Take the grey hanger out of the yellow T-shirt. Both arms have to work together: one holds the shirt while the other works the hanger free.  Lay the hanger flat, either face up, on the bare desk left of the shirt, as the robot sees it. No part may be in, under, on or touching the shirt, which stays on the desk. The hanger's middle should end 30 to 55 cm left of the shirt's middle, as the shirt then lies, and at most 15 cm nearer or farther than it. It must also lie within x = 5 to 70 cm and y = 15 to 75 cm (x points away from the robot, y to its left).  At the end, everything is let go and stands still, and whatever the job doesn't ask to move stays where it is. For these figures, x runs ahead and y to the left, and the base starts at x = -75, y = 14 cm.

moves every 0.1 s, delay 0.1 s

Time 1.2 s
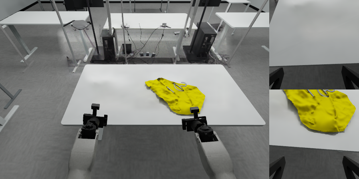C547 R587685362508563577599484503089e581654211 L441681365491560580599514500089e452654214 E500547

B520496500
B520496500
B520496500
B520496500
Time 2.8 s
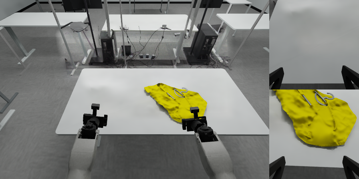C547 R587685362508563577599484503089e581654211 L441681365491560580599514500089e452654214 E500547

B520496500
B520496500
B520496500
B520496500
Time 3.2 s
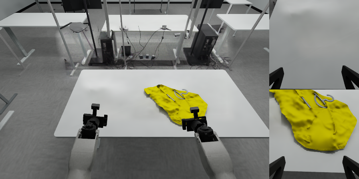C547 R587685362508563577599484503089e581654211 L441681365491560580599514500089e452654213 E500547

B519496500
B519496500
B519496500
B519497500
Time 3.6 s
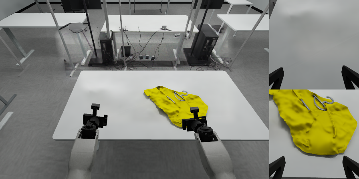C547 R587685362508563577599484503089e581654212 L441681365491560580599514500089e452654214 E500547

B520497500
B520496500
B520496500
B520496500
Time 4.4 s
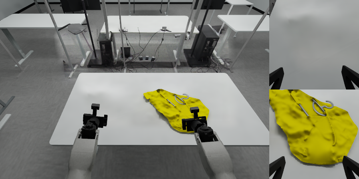C547 R587685362508563577599484503089e581654211 L441681365491560580599514500089e452654214 E500547

B519496500
B520496500
B520496500
B520496500
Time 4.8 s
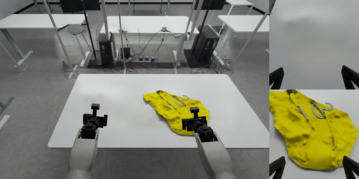C547 R587685362508563577599484503089e581654211 L441681365491560580599514500089e452654213 E500547

B520496500
B520496500
B519496500
B519496500
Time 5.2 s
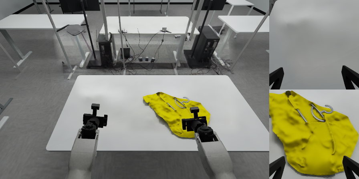C547 R587685362508563577599484503089e581654211 L441681365491560580599514500089e452654213 E500547

B519496500
B519496500
B520496500
B520496500
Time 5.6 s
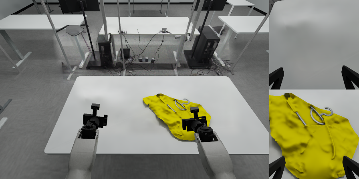C547 R587685362508563577599484503089e581654211 L441681365491560580599514500089e452654214 E500547

B520496500
B520496500
B519496500
B519496500
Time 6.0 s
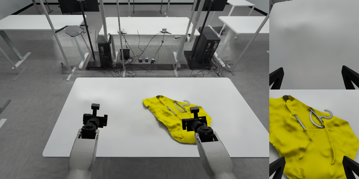C547 R587685362508563577599484503089e581654211 L441681365491560580599514500089e452654213 E500547

B519496500
B520496500
B520496500
B520496500
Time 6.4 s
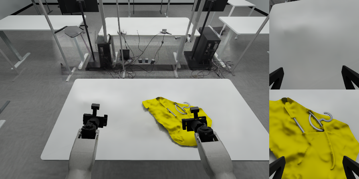C547 R587685362508563577599484503089e581654211 L441681365491560580599514500089e452654213 E500547

B520496500
B519496500
B519496500
B519496500
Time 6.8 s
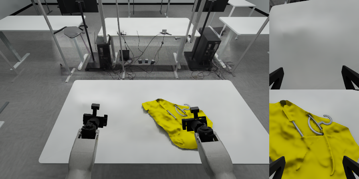C547 R587685362508563577599484503089e581654211 L441681365491560580599514500089e452654214 E500547

B519496500
B520496500
B520496500
B520496500
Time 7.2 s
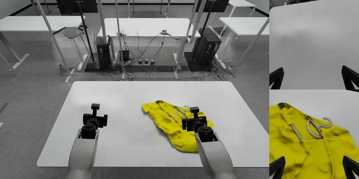C547 R587685362508563577599484503089e581654211 L441681365491560580599514500089e452654213 E500547

B520496500
B520497500
B519497500
B519496500
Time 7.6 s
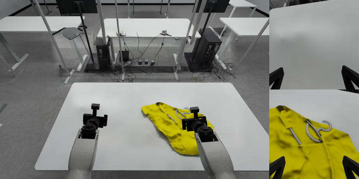C547 R587685362508563577599484503089e581654211 L441681365491560580599514500089e452654213 E500547

B519496500
B519496500
B520496500
B520496500
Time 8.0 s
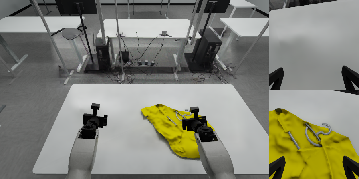C547 R587685362508563577599484503089e581654211 L441681365491560580599514500089e452654214 E500547

B520496500
B520496500
B520496500
B519496500
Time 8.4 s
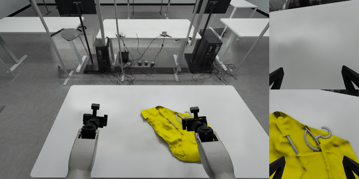C547 R587685362508563577599484503089e581654211 L441681365491560580599514500089e452654213 E500547

B519496500
B519496500
B519496500
B520496500
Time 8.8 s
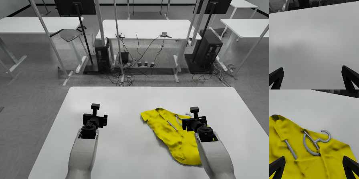C547 R587685362508563577599484503089e581654211 L441681365491560580599514500089e452654214 E500547

B520496500
B520496500
B520496500
B520496500
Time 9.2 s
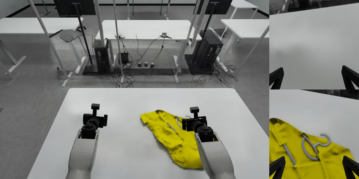C547 R587685362508563577599484503089e581654211 L441681365491560580599514500089e452654213 E500547

B519496500
B519496500
B519496500
B519496500
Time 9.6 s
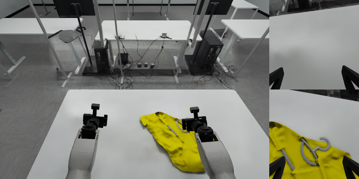C547 R587685362508563577599484503089e581654212 L441681365491560580599514500089e452654214 E500547

B520496500
B520496500
B520496500
B520496500
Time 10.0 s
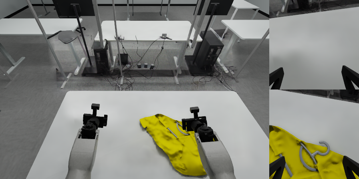C547 R587685362508563577599484503089e581654211 L441681365491560580599514500089e452654213 E500547

B519496500
B519496500
B519496500
B520496500
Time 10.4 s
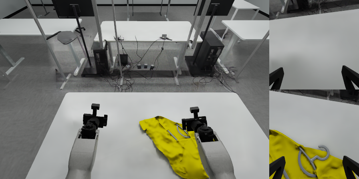C547 R587685362508563577599484503089e581654212 L441681365491560580599514500089e452654214 E500547

B520496500
B520496500
B520496500
B519496500
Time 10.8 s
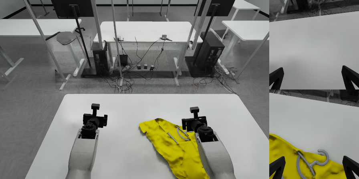C547 R587685362508563577599484503089e581654211 L441681365491560580599514500089e452654213 E500547

B519496500
B519496500
B520497500
B520497500
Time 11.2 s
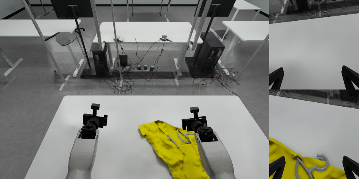C547 R587685362508563577599484503089e581654211 L441681365491560580599514500089e452654214 E500547

B520496500
B515497500
B510497500
B505498500
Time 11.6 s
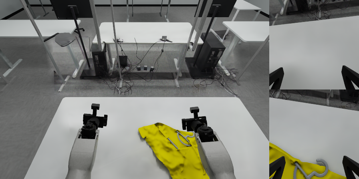C547 R587685362508563577599484503089e581654211 L441681365491560580599514500089e452654213 E500547

hold
hold
hold
R502503500499498500500 L513504495499503500492
R503506500497495499500 L527508490498507500492
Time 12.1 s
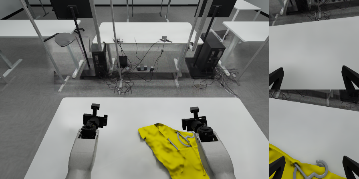C547 R587685362507563577599484504089e583654212 L442682365492560580599514500086e452654213 E500547

R506507501496494499500 L537512486497510500500
R507504502498497499500 L523508489498506500500
R505503503498497499494 L518507490498505501492
R503505502497495499494 L523507489498506501492
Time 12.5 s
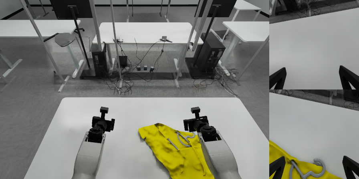C547 R590687362504565576598483510087e588653213 L454685361501562578599513489078e452654210 E500547

R503508502496493499500 L533509487497509501495
R507504502498496499500 L523508490497506500500
R508503502498497499500 L520508491498505501492
R504505502497496499500 L523507490498507501492
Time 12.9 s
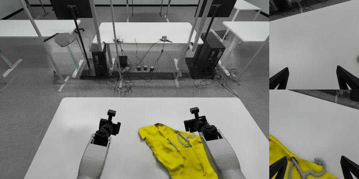C547 R591690363499568573597482518083e594652214 L465688358508565576597512479070e451654208 E500547

R505507502496494499500 L533510486498509501495
R504504502498496499500 L523507490498506500500
R507503502498497499494 L520507490498505501492
R505505502497496499494 L525508490498507501492
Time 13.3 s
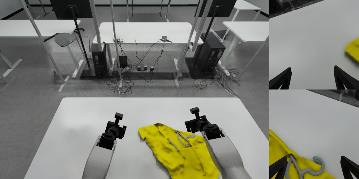C547 R592692363496571570595482524081e599650216 L475691354514567573595512470062e450653206 E500547

R504507502497494499500 L533510487497509501495
R505503502498496499500 L523506491498506500500
R507503502498497499500 L519506492498505501492
R505505502497495499500 L524508491498507501492
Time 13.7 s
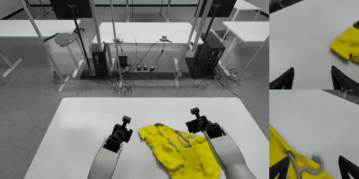C547 R593694363492574567594483530077e603649218 L486693350521568570591512461054e450653206 E500547

R504507502497494499500 L533510488498509500495
R506503503498496499500 L522506492498506500500
R506502503498497499494 L519506493498505501492
R504505503497495499493 L525506492499507501492e506501502
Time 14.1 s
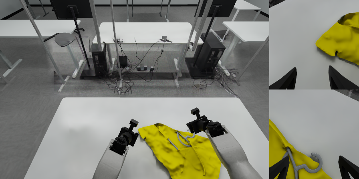C547 R594697363489577563592483537074e608647221 L497696346527570566587510452046e450653206 E500547

R504507502497494499500 L533509488498509501495e506501503
R506503503498496499500 L522507492498505500500
R507502503498497499500 L525507492498505499492
R504505502498495499500 L528506492498507500492
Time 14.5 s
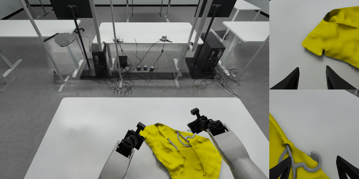C547 R595699363485579559589485543070e612645223 L507700341533572561583510444037e451654207 E500547

R504507502497494499500 L534508489498509500495
R507504502498496498500 L523505492498506500500
R508502503498497498494 L519507494498505501492
R505504503498495499494 L525507493499507501492
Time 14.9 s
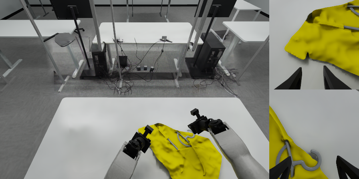C547 R597701363483581555586485549067e616643226 L517703338538574555577508437029e452654209 E500547

R505506503497494499500 L535509489498509500495
R507503503498496499500 L524506492498506500500
R507502504498496499500 L522505494499505500492
R505504503498495499500 L526506492499507500492e512501506
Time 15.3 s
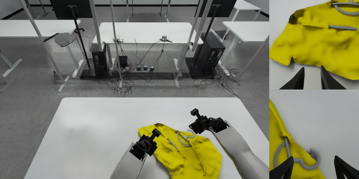C547 R598704364479583551582487555063e619641229 L528706334543576549571506429021e454654212 E500547

R506507502497495498500 L534509489498509500495e514501508
R506503502498497498500 L526505492498506500500
R506502503498496499493 L526504493498506500492
R504504503498495499494 L527506493498506500492
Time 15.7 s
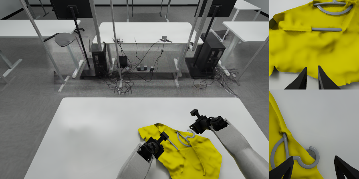C547 R599706364477585547579488561060e621639233 L540709329548577543563504422013e458654215 E500547

R507506503497494499500 L533507491498508500500
R506503503498496499500 L523506492498506500500
R507502504498496499500 L525506493499506500500
R506505503497495499500 L527509494499507500500
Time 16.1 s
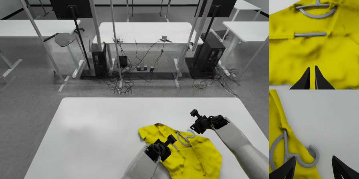C547 R600708364475587542574490566056e623637236 L550712326551578536556502417008e461654219 E500547

R506506502497495498500 L530510493498509501500
R509506504497494498494 L530516496498506500492
R509508504496492499494 L525523504500503500492e526498511
R508505504497495499500 L514518504
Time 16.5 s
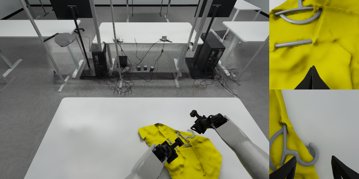C547 R601713364472590534567493574050e625635241 L561719324554579529548500412000e466654223 E500547

R509503506498495498500 L507518502
R507506503496493498500 L504520502
R506504504497495499500 L500519502
R507502505498495499493 L496515498
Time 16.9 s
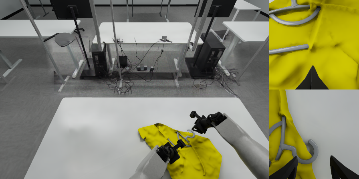C547 R603716364471592527561496579050e625632246 L563727323553580528547500412000e471653225 E500547

R506505503497494499493 L495512497
R507505503497495498500 L494513497
R504501504 L496510497e494500502
R503501503499497500500 L496509496e493500502
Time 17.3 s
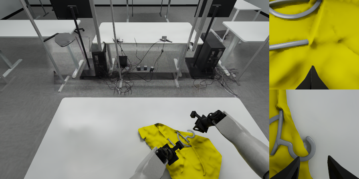C547 R606717365471593523557497582043e625631250 L563729324554579530548500412000e471653225 E500547

R502503501498497500500 L495510496
R504504501498497499500 L493511496
R502502503499497499500 L493512495
R502502503499497500500 L492514494
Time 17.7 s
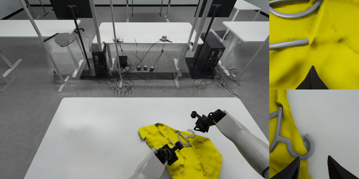C547 R607718365471594519553499585043e625630253 L563730324556577530547501412000e470653225 E500547

R502502502499497500500 L491516493
R501501502 L491516493
L491514493498499502500
L491514493498499502500
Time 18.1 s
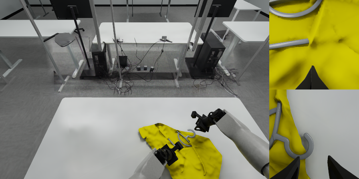C547 R608719366471594518551500586043e625629254 L563730324557576531547501412000e470653225 E500547

L491514492498499503500e494500500
L491514491497499503500e494500500
L490514492497500503500
L489514493498500503500
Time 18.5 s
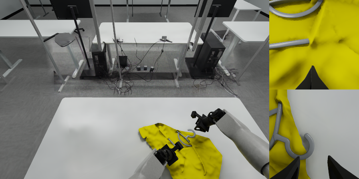C547 R608719366471594518551500586043e624629255 L563730324557576532548501413000e469653226 E500547

L489514493498500504500
L489514493498500504500
R497510500499501500500 L489514493497500503500
R494520500 L489514493497500503500
R491526500499502500500 L489514493498500503500
R489526500 L489514493498500504500
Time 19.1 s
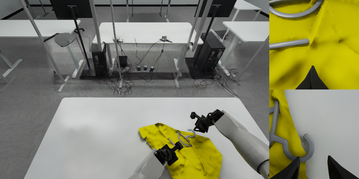C547 R607725365471594517552501585043e621630256 L563730324557576532548501412000e469653226 E500547

R493515501 L489514493498499504500
R496512502 L489514493498499503500
R497513502 L490514492497500503500
R500511502501502499500 L490514492497500503500
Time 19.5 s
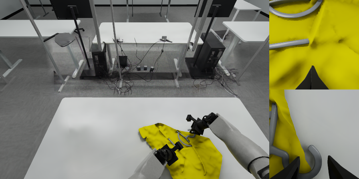C547 R604731366470594517552501585043e616632259 L563730324557576532548501412000e469653226 E500547

R500510500 L490514493497500503500
R499510500 L489514493498499504500
R499511499 L489514493498499504500
R500507501 L490514492497500503500
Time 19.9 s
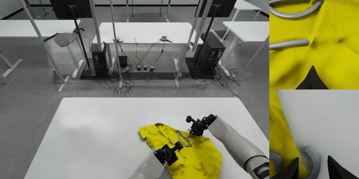C547 R604735365471594517553501585043e613632260 L563730324557576532548501412000e469653226 E500547

R500505502 L490514492497500503500
R501506502 L489514493498499503500
R501507502 L489514493498499504500
R501507501 L490514492497500503500
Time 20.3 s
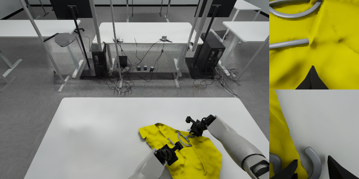C547 R604736366470594517553502585043e612632262 L563730324557576532548501412000e469653226 E500547

R502506500 L490514492497500503500
R503505500 L489514492498500504500
R503505499501500499460 L489514492497500503500
R503505499501501498460 L490514492497499503500
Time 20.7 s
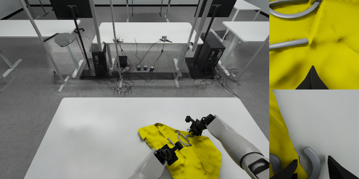C547 R602736366468593516552503585029e611632263 L563730324557576532548501412000e469653226 E500547

R506505500501501497471 L490514492497500504500
R507505499500501497484 L490514492497500503500
R508505499500501497484 L489514492497499503500
R508505499501501498484 L490513493498499503500
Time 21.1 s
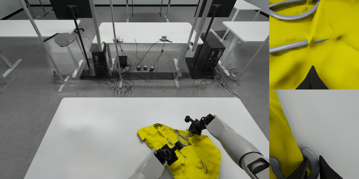C547 R602736367469593517552502585017e610632264 L563730324557576532548501412000e469653226 E500547

R508505498 L490513493498500503500
R508505498501502497490 L491513492497500503500
R508506498501502497490 L490513492498500503500
R506506498 L490513492498500503500
R507505498 L490513493498499503500
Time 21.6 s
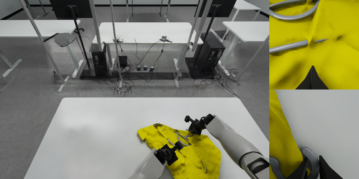C547 R602736367469593517552502585017e610632263 L563730324557576532548501412000e469653226 E500547

R508505498 L490513493498499503500
R507506498 L490513492497500503500
R506506498 L491513492497500503500
R506505498 L490513493498500503500
R508505498 L490513493498500503500
R506499499502501497490 L490513493498499503500
R504492499502500496490 L490513492498499503500
R502489499502500495490 L490513492497500503500
R503487499502500496490 L491513492497500503500
